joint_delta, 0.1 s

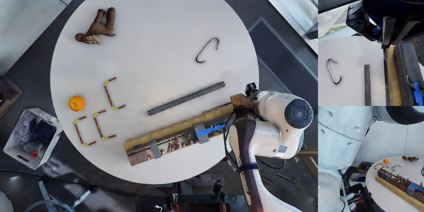R joints -11 32 4 -96 -3 129 64, 675 -99 210, 1 -1 -100, -95 -32 -1, 8. Camera 757 231 1100, -13 1 -99, 1 -100 -1

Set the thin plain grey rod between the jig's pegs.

R508356508283496572504492
